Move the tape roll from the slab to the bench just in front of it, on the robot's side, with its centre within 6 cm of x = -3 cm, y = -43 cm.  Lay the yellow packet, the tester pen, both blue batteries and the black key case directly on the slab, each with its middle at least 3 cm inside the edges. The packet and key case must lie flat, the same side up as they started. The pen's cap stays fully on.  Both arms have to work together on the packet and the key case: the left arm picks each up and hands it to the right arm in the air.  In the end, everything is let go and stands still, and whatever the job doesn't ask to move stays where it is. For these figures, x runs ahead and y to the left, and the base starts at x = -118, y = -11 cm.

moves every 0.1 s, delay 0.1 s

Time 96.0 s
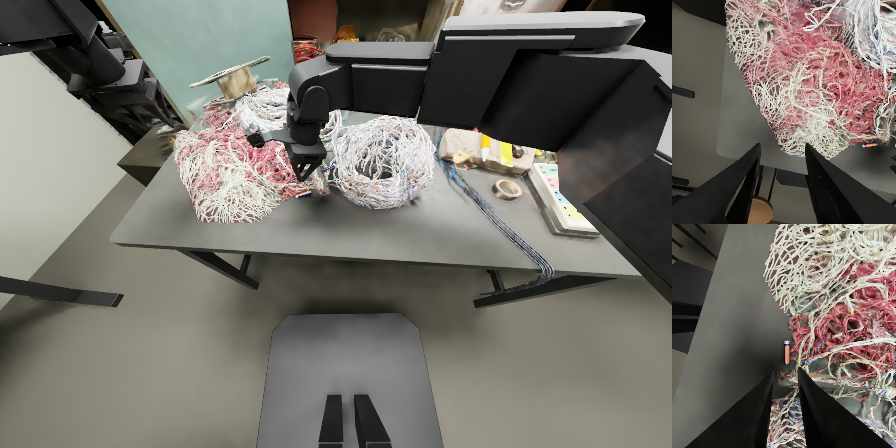C559 R476576330475596490466501594026e560513314 L406552344497599517598499520049e380487266

R500508501
R501505501
R501502501
R502501501
R502502501
R502501501
R502502501
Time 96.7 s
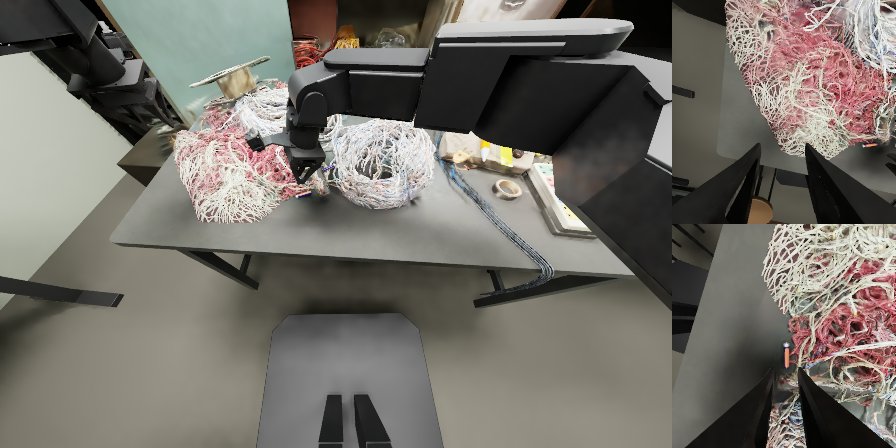C559 R476578330475596490466501594026e559515315 L406552344497599517598499520049e380487266

hold
hold
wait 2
R500507501500499500500
R500515501
R500522500
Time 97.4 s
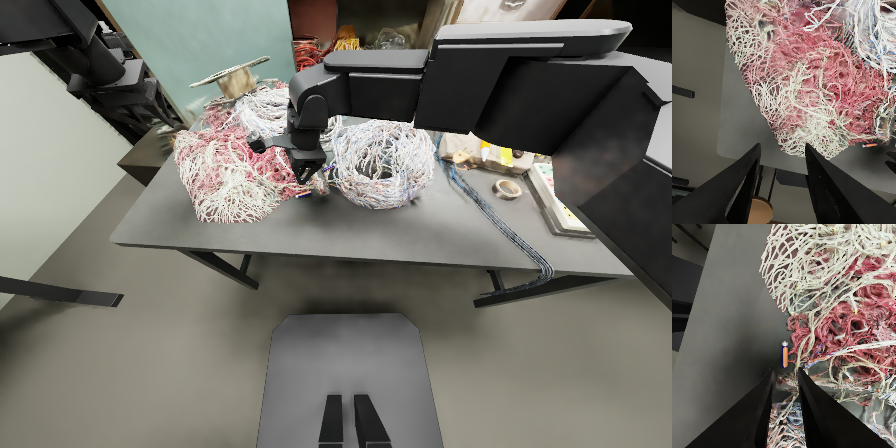C559 R476580331475596491465499594026e559515314 L406552344497599517598499520049e380487266

R500524498
R499521499
R499518499
R499514500
R500511499
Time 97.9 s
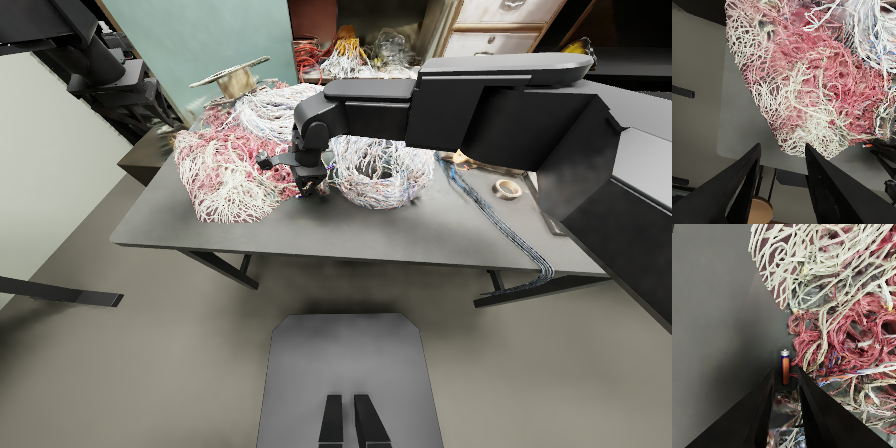C559 R476590331475596491465500594026e557521314 L406552344497599517598499520049e380487266

R500506500
R500503500
R500503500500499500495
R500503500500499500495
R500502499499500499492
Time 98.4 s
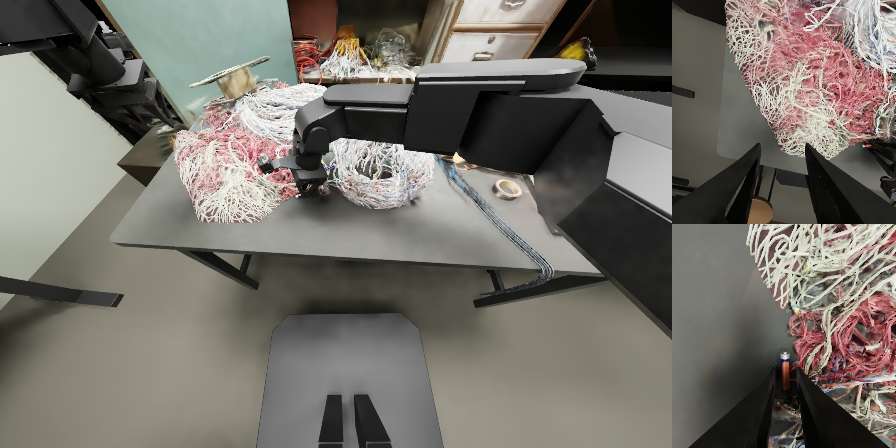C559 R476592331475596491464499593024e557522314 L406552344497599517598499520049e380487266

R501502499499500499492
R500501499500500500492e501504499
R500498499500500501494
R499497499500500501495
R500497500500500501495
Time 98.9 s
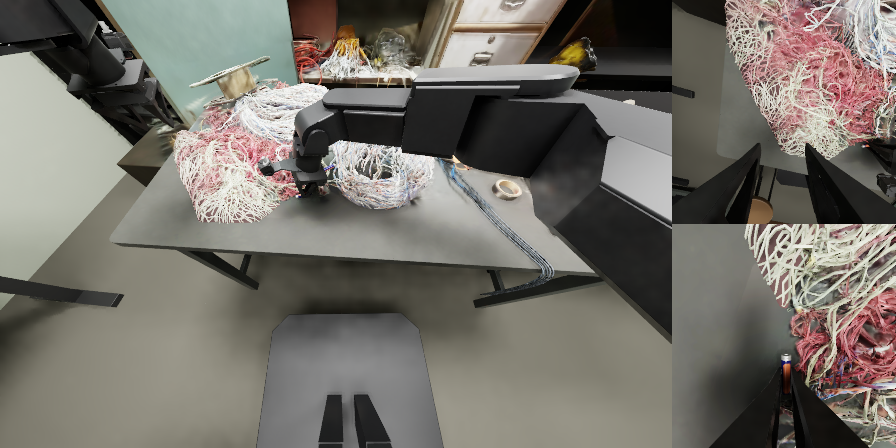C559 R476593331476597490464501593010e556524314 L406552344497599517598499520049e380487266

R501498501500500500495
R501498501500500500495
R500491501500500501506
R500485500
R499472501
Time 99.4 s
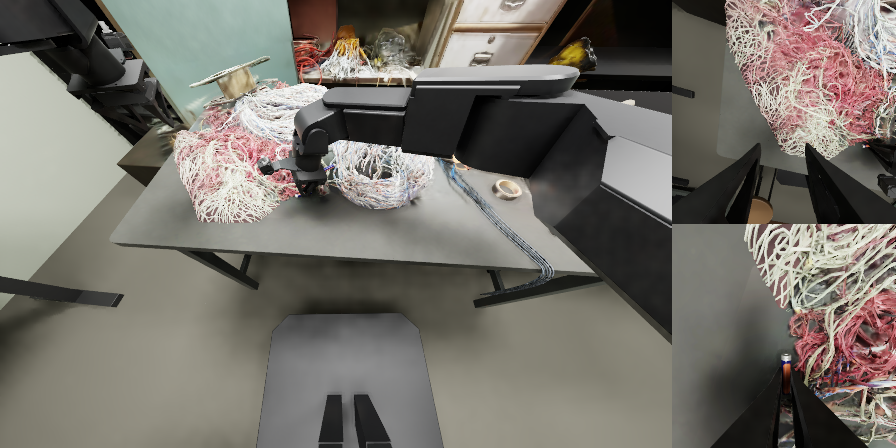C559 R476593331476597491465500594009e556524314 L406552344497599517598499520049e380487266

R499461500
R500460504
R502468503
R504484501
R503493501
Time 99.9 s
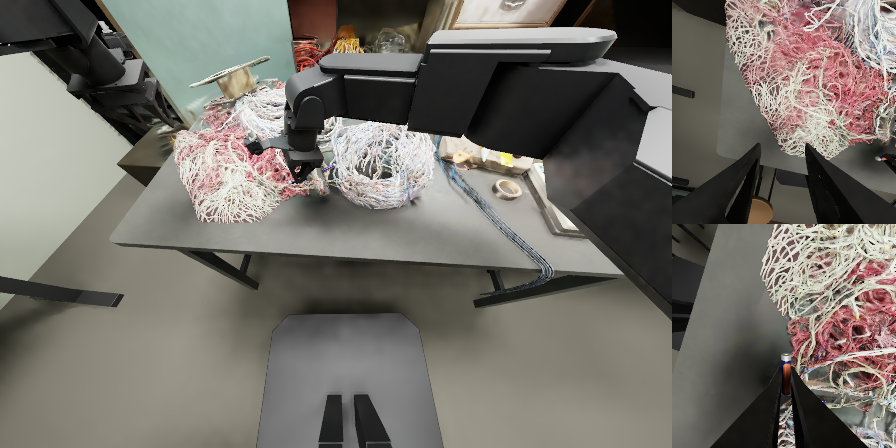C559 R475579330476596490464501593009e557516314 L406552344497599517598499520049e380487266

R503497501
R503497501
R503497501
R504497501
R503497501
R502497501
R500497500
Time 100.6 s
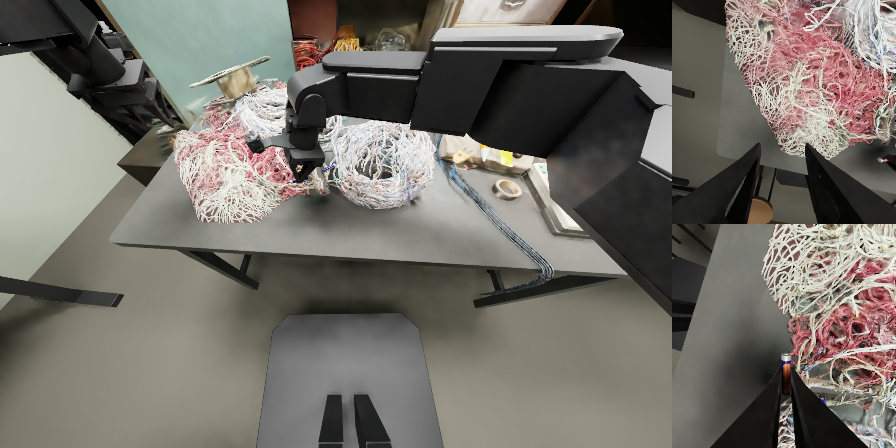C559 R475578330475596490464501593009e558516314 L406552344497599517598499520049e380487266

hold
hold
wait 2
R512494505500501500500
R524488510500502499500
R534485516501506499500
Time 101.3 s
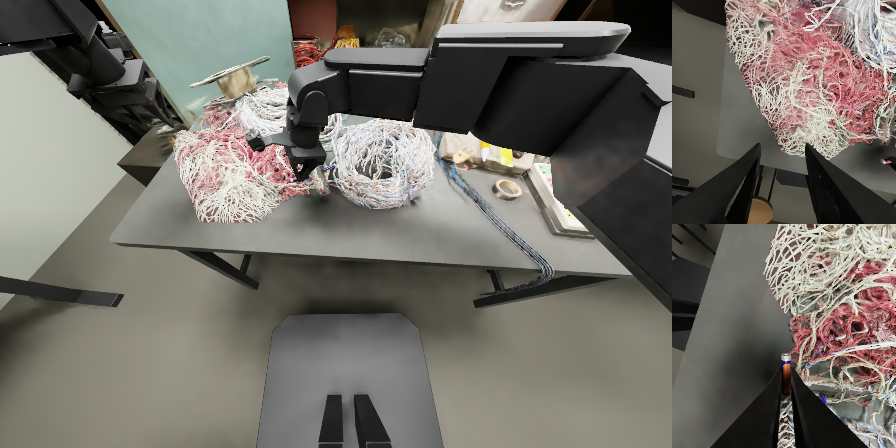C559 R478577331476596489465501593009e560514314 L406552344497599517598499520049e380487266

R534486516501508500500
R532488511500507501500
R520492507500505501500
R521495508501506500500
R526497509500508500500
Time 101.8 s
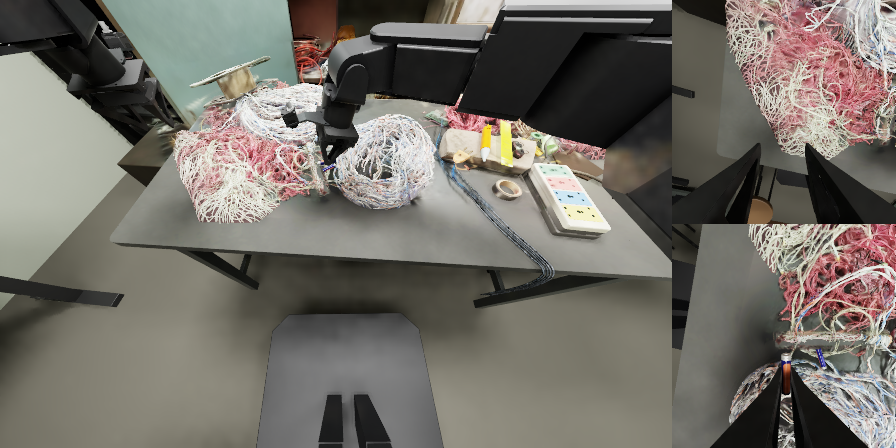C559 R492572338475597493475501597009e573511313 L406552344497599517598499520049e380487266

R534497512500510500500
R527497512500508500500
R524498509500506501500
R525498510500508501500e519494493
R534499514500510500500e524494491
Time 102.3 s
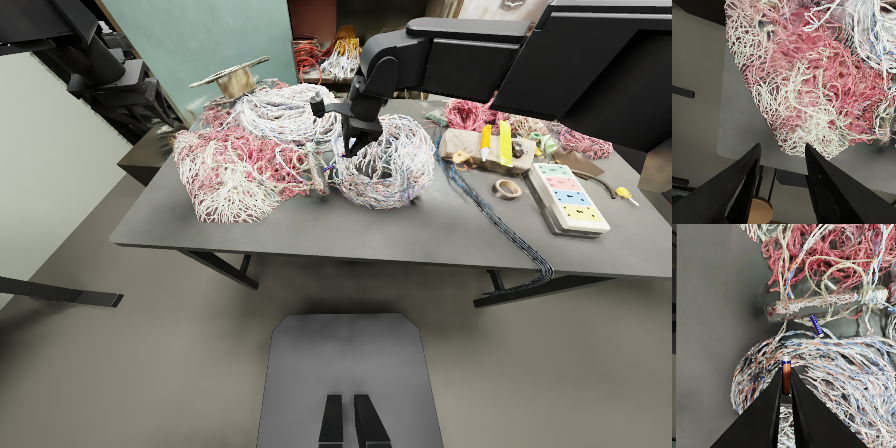C559 R506571343474596497490501599009e585510310 L406552344497599517598499520049e380487266

R529500512501508498500
R526503510500508499500
R528504510499508499500
R536504513499510499500
R529504511500508499500
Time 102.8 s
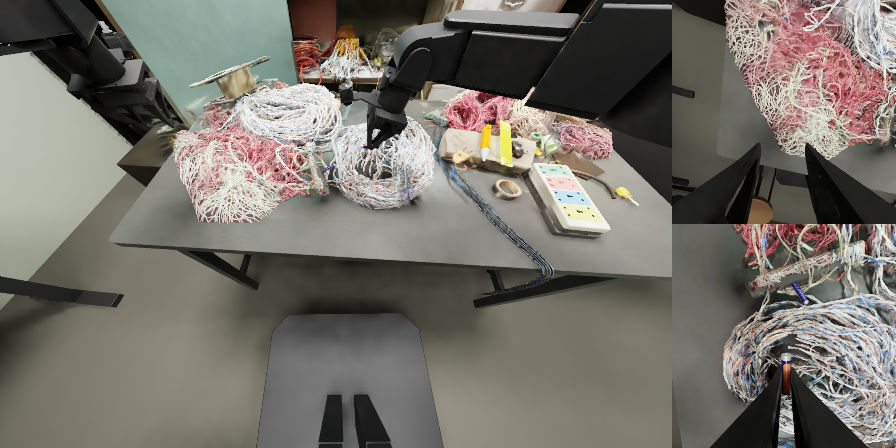C559 R520570349473596501504500600009e594508306 L406552344497599517598499520049e380487266

R527504511500508500500
R531504513500510499500
R539504517500512499500
R532504515499510499500
R531503515499510499500
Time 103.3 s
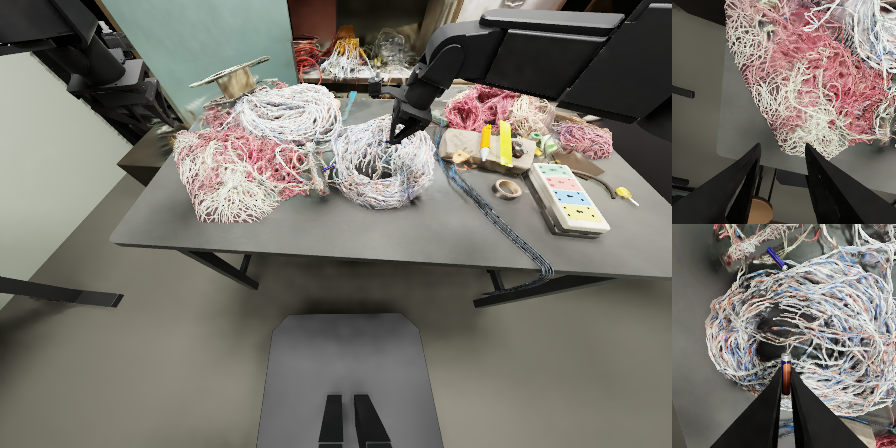C559 R534570354474596505518500598009e603508302 L406552344497599517598499520049e380487266

R531503515500510500500
R540503517500512500500
R534503515499510499500
R531504514499510499500
R531503515500510500500
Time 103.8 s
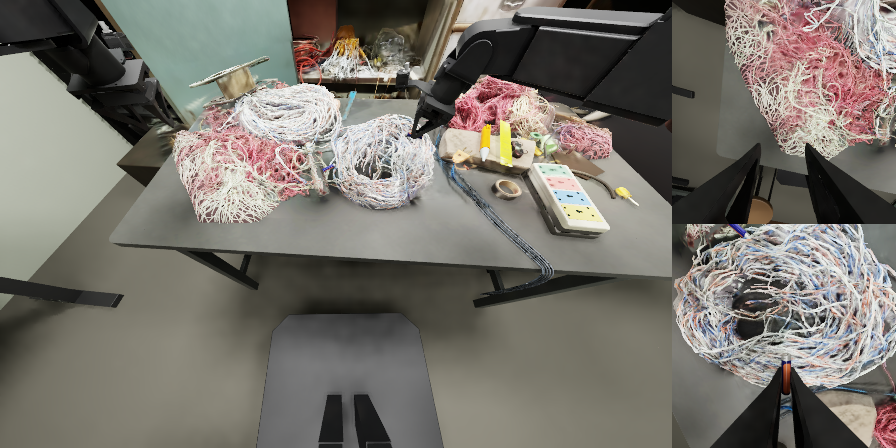C559 R548570359475597508532500595009e608507298 L406552344497599517598499520049e380487266

R540503517500512499500
R535503514499511499500
R532503514499510500500
R532503515500510500500
R541503517500513499500
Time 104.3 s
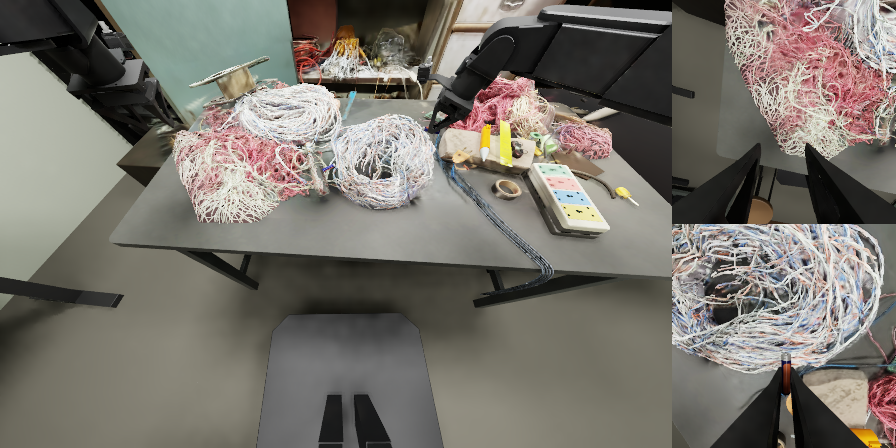C559 R561570365476597511544501590009e611507296 L406552344497599517598499520049e380487266

R535503513500511499500
R534503513499510500500
R534503514499510500500
R540503517500513499500
R530503513500510499500
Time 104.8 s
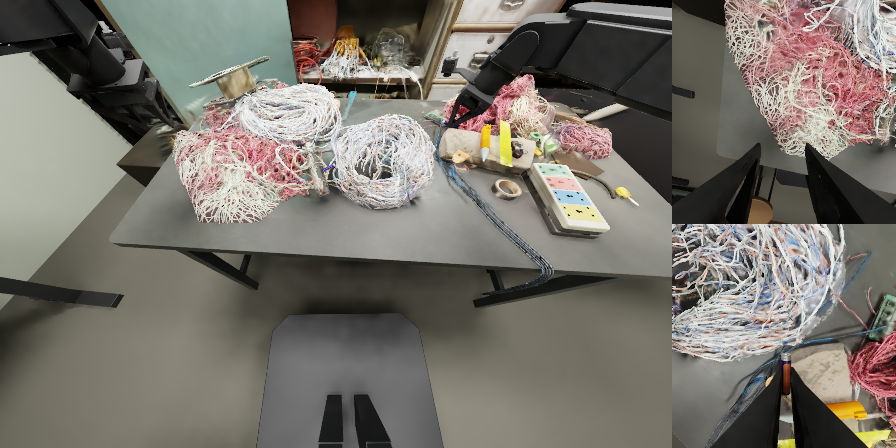C559 R576570371479597515558501581009e612507295 L406552344497599517598499520049e380487266

R530508512500508500500
R532513512499507500500
R533515514499508499500
R525516511499507499500
R509520507499503498500
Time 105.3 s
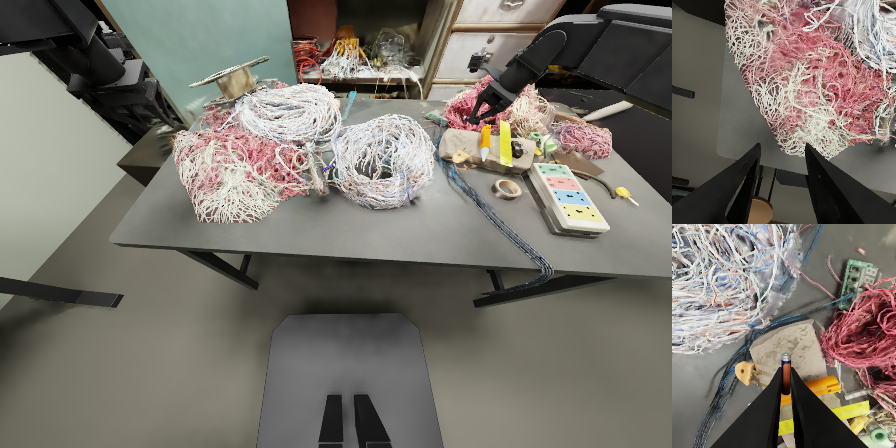C559 R591571376479596518567501574009e612508295 L406552344497599517598499520049e380487266

R501521505
R499521502
R500519501
R501516501
R500514501
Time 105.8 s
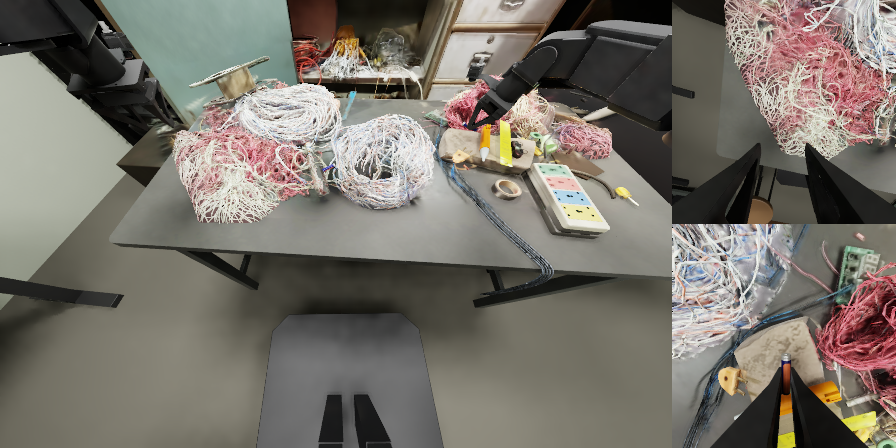C559 R594577378479596519569500572009e610511297 L406552344497599517598499520049e380487266

R499515501498500498500
R497516500
R498517500498500498500
R498516499498499498500
R498512500498499497500
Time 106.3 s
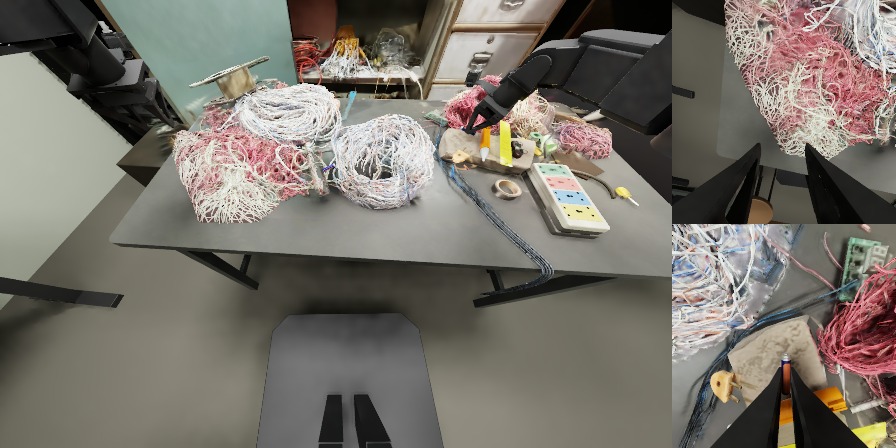C559 R594580378479596519569501572009e609512298 L406552344497599517598499520049e380487266

R498509500
R497508501499500498514
R497507501499500498512
R497508500498499498507
R497508499
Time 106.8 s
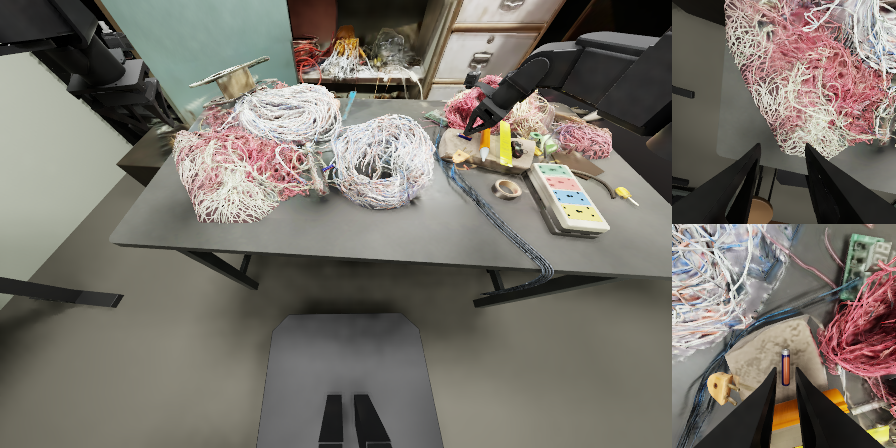C559 R595581378479596519569501572020e608513298 L406552344497599517598499520049e380487266

R497506500e498506501
R500504499
R497499502
R500497502
R499498501
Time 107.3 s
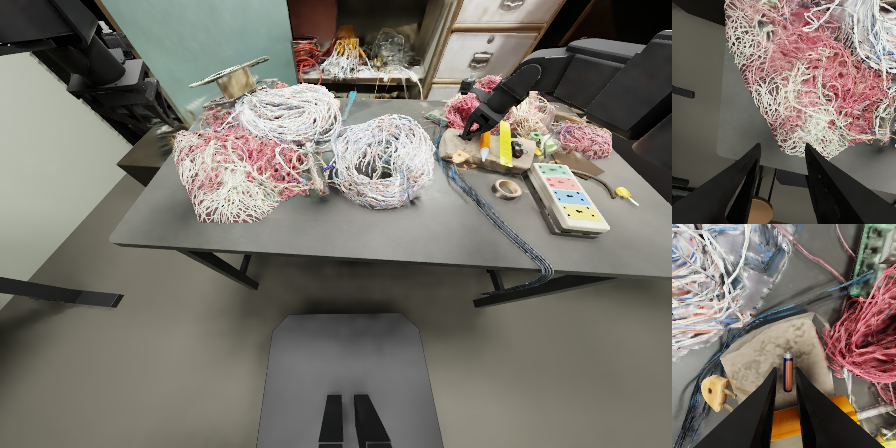C559 R595584378482597517569500573021e607515299 L406552344497599517598499520049e380487266

R498498500
R498498501
R498498500
hold
hold
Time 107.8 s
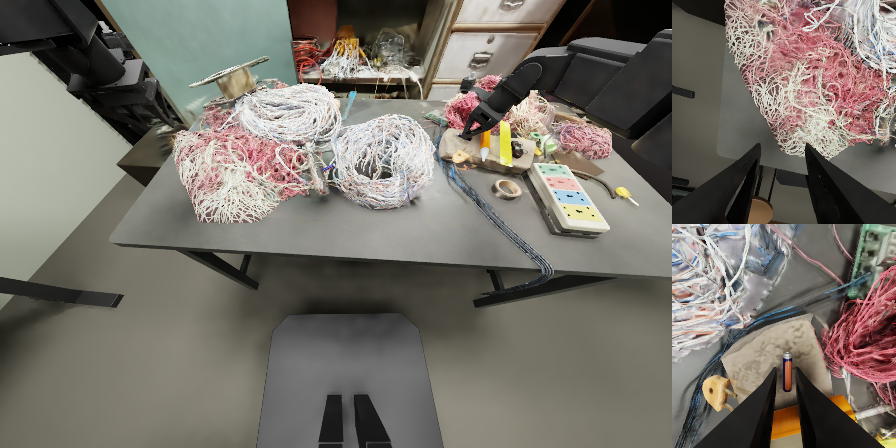C559 R594583378481597517569501573021e607514299 L406552344497599517598499520049e380487266

hold
R501487501
R502474501
R488461500501497501500
R475454497502493500500
R465470493501488500500
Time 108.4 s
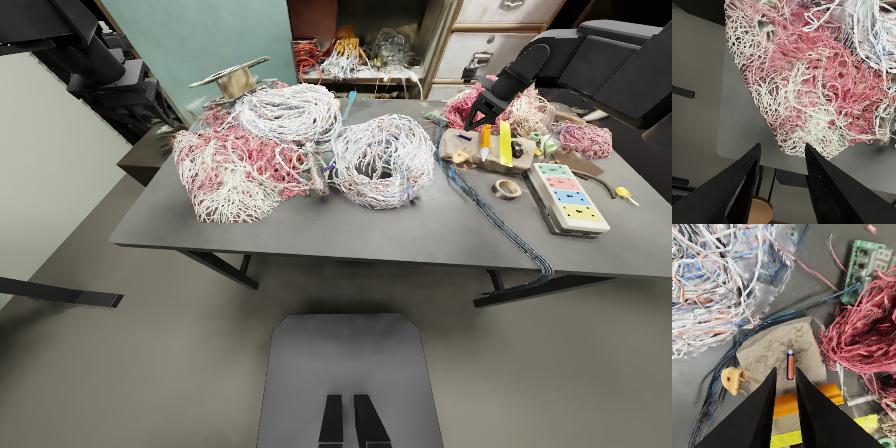C559 R591575378482597515567501574021e607511299 L406552344497599517598499520049e380487266

R466489490500486499500
R468500489499487498500
R465502488498486497500
R460502489498485497500
R458503490498485497500
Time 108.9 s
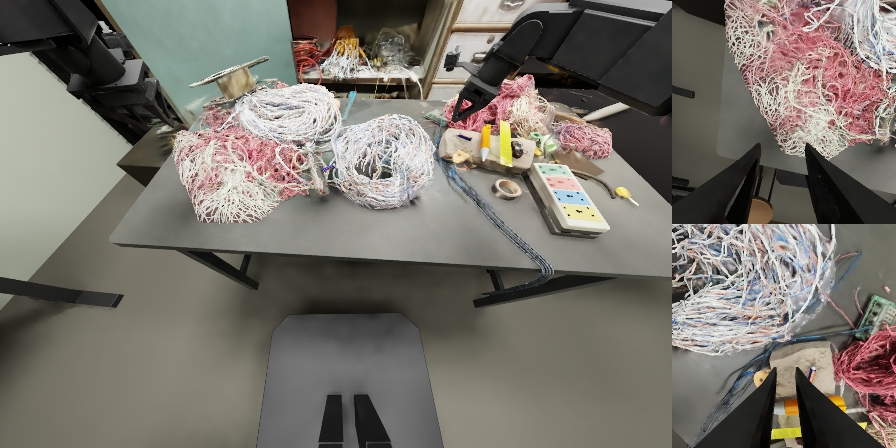C559 R576569374481598511551500586021e607508299 L406552344497599517598499520049e380487266

R459503489498485497500
R462503489499485497500
R464502490499486497500
R463501490499485496500e479490511
R461500491499485496500e476488511
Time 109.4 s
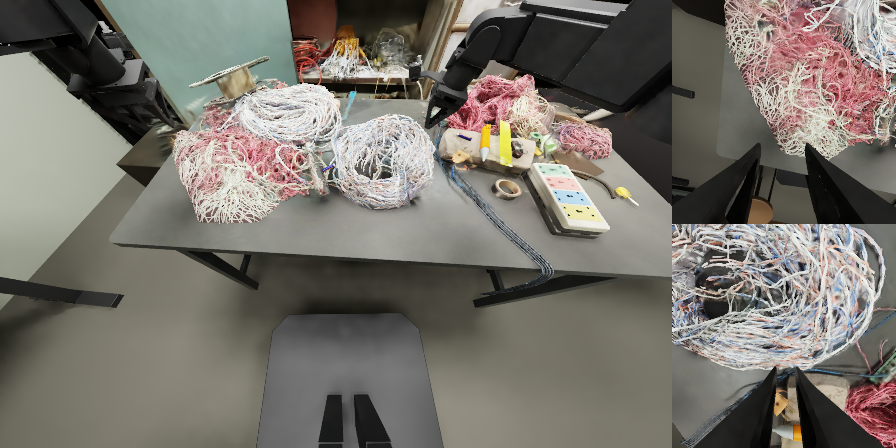C559 R559570370482598505532501595021e601508303 L406552344497599517598499520049e380487266

R463498491500486496500
R461500490500486497500
R464502489499485496500
R465502490500486496500
R464500492501487496500
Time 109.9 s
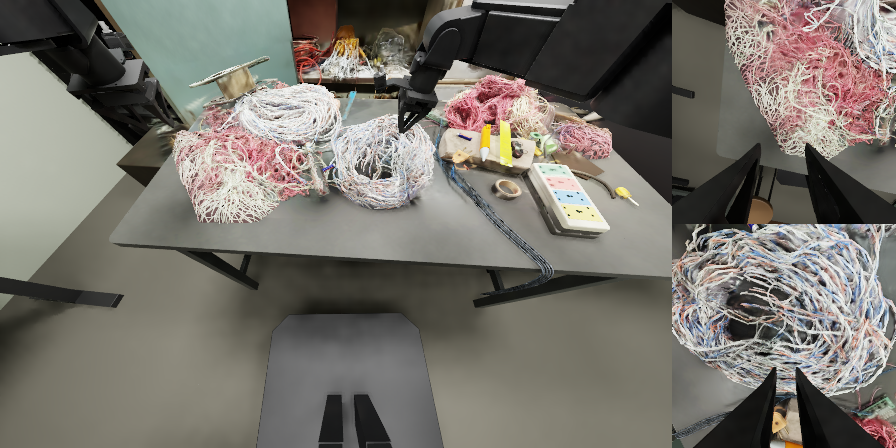C559 R541570366486599500509501600021e590506308 L406552344497599517598499520049e380487266

R466500491501486496500e470489508
R466500491501486496500e468488508
R467499492501486494500
R466501493501487495500
R468502494501488496500
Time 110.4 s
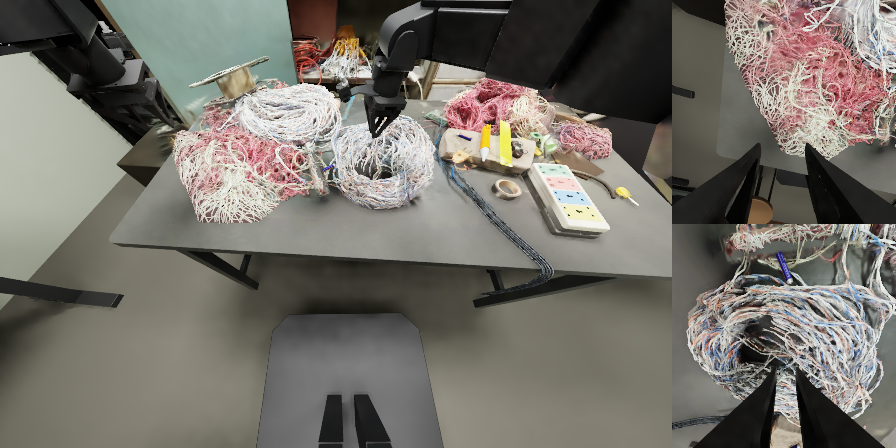C559 R520570361491600498482500598021e574503312 L406552344497599517598499520049e380487266

R469501495501488496500
R471502497502488496500
R469501497502489497500
R470505496501492498500
R475508497501494498500
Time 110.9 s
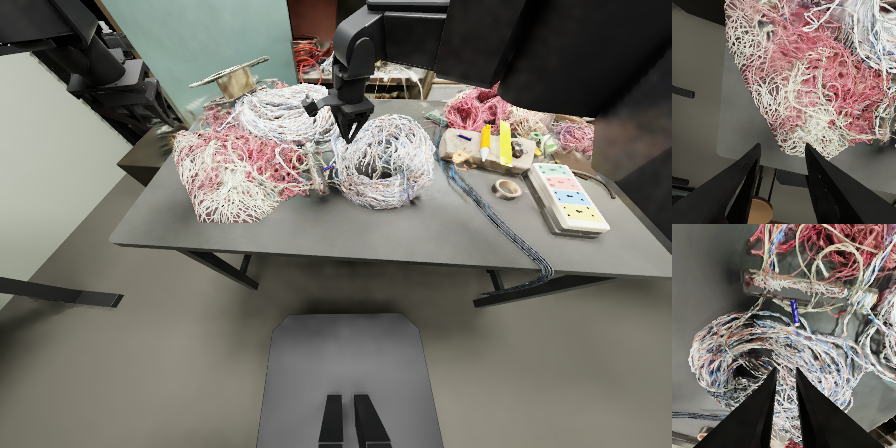C559 R504571357497600499460500592021e558503314 L406552344497599517598499520049e380487266

R480509498500496499500
R484510498500497499500
R488508499
R494505499
R498507501500500500500
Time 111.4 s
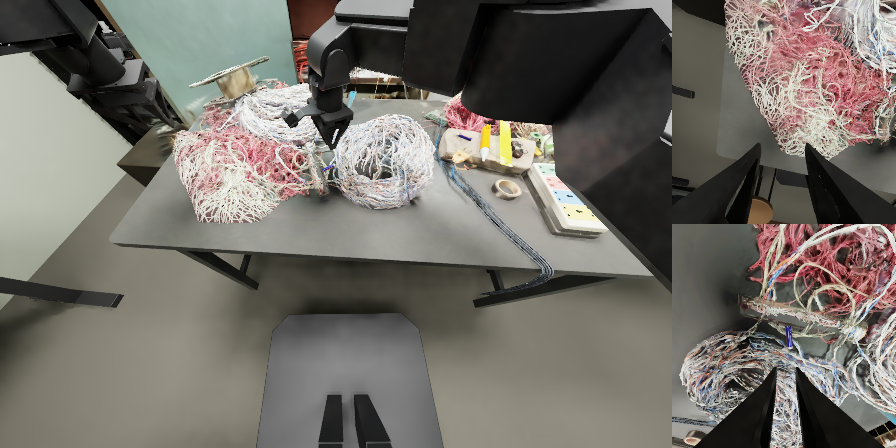C559 R494573355499600500453500588021e549505314 L406552344497599517598499520049e380487266

R500509502
R498510500
R498510499e493502500
R498509500e493501499
R502509502501500497500
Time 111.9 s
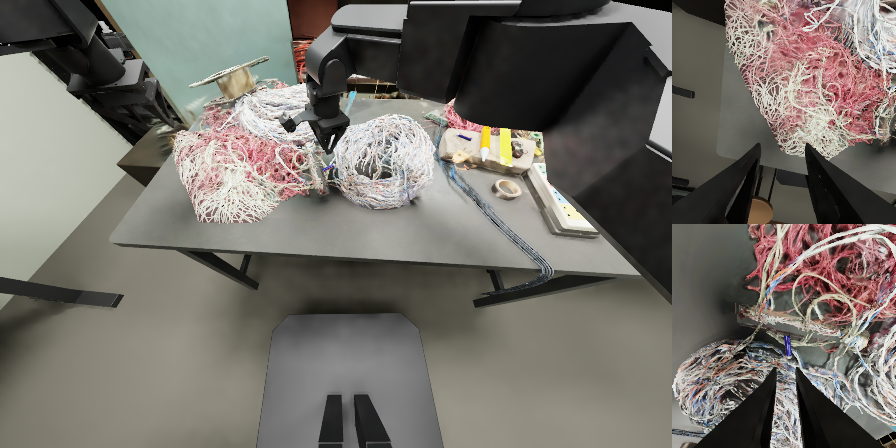C559 R492577354497600499453499588021e548507314 L406552344497599517598499520049e380487266

R501507502
R503505502
R503504501
R503504501
R503503501
R503504501
R503503500
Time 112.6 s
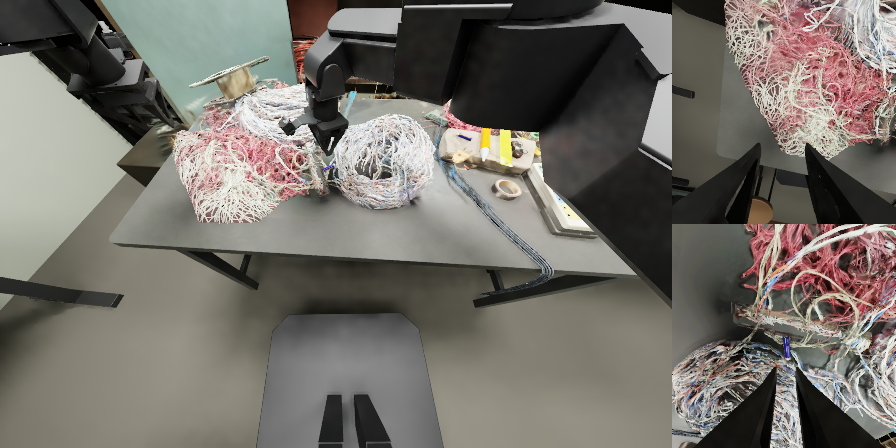C559 R492578355498600500453499588021e546507314 L406552344497599517598499520049e380487266

R502502500
hold
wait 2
R500507501500499500506
R499515501500498499506
R496522500498498500500
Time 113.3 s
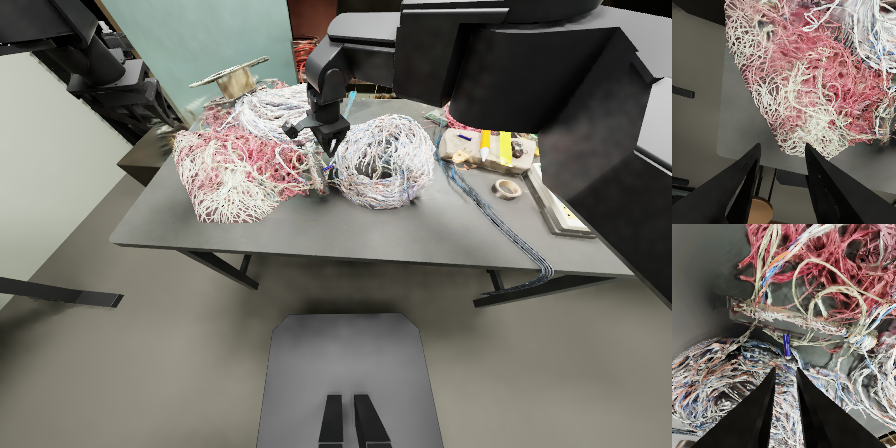C559 R493580355500600501452499588022e546508314 L406552344497599517598499520049e380487266

R493521499
R493517500
R498514502
R499511501
R497509500
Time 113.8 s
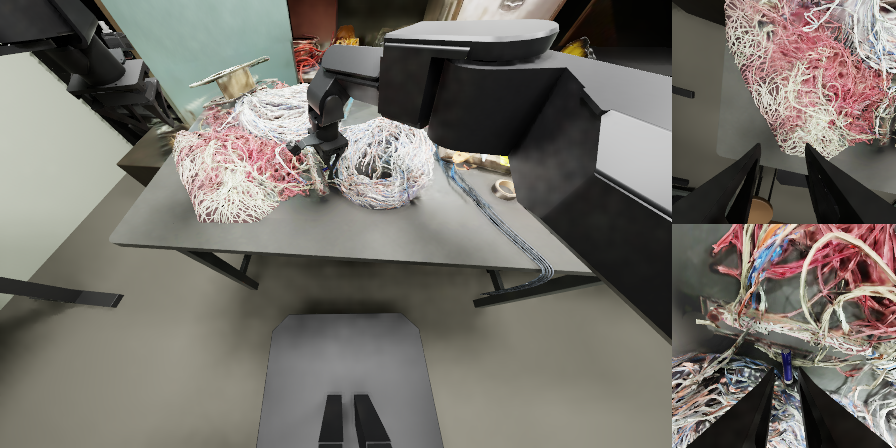C559 R493591356501600499450501587026e542515313 L406552344497599517598499520049e380487266

R497504500
R496500499
R496499499500500501495e497496500
R496499499500500501495e497496500
R498499499500499500492
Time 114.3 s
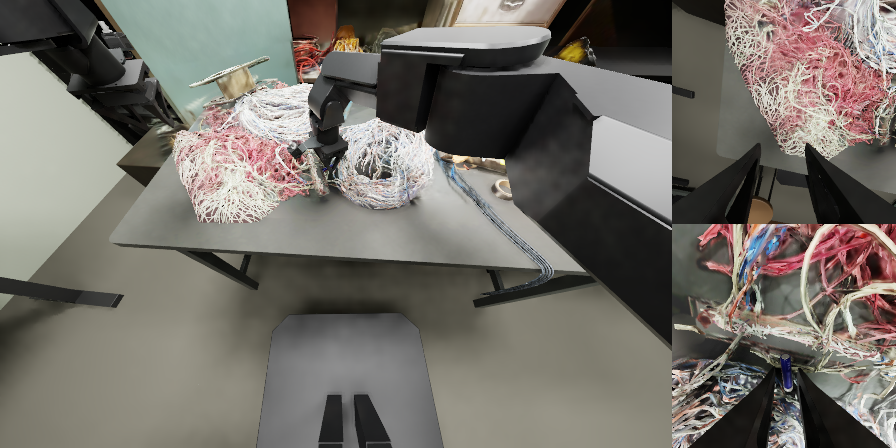C559 R493593356500600500451501587022e541516313 L406552344497599517598499520049e380487266

R497498498499499501492
R497498499500500501492
R499499500500500500494
R499499499500499501495
R499499500500500500495
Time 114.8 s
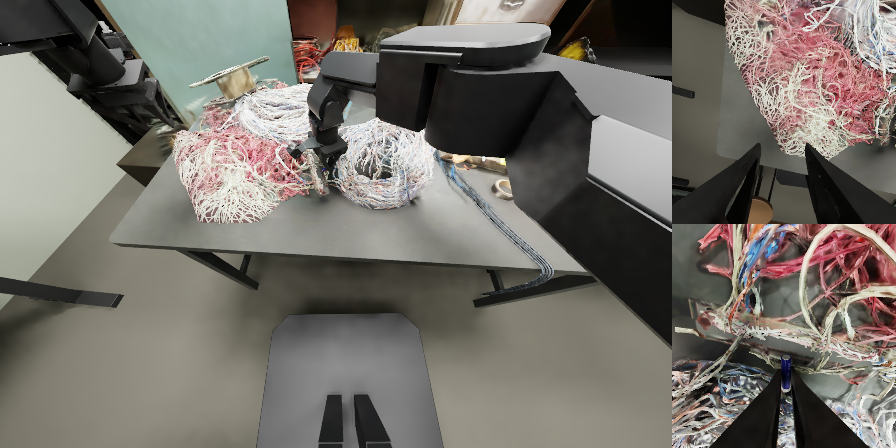C559 R492593356500600499450501587010e541515313 L406552344497599517598499520049e380487266

R501499501500500500495
R500499501500500500495
R500492500500500500506
R500486500
R501474501
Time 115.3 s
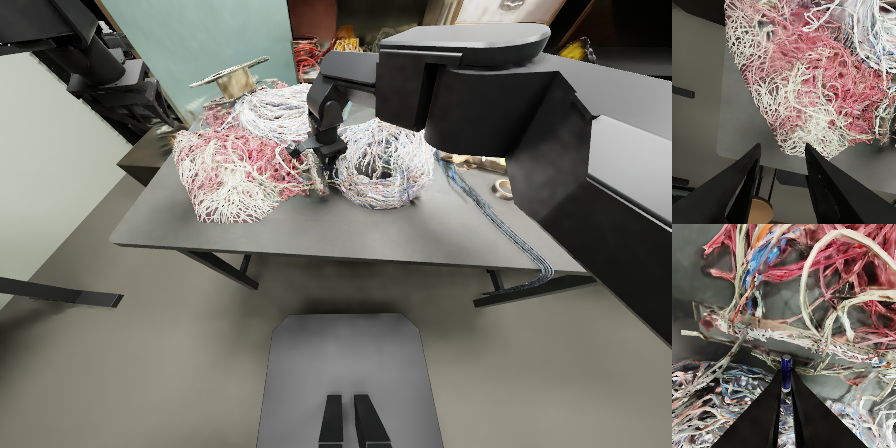C559 R492593355500600499451501587009e541515313 L406552344497599517598499520049e380487266

R503463503
R503465504
R508473504
R510488503
R511497503
